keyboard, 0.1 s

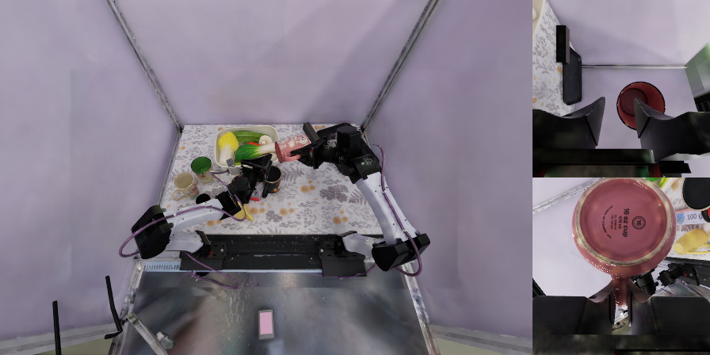R 97 599 450, -74 42 52, 18 87 -45, 14. L -2 669 474, 33 -3 95, -3 -100 -2, 45. Camera 972, -1 86 51, 100 1 0

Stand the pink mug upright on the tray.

R> x14 L> d5 r1 w4
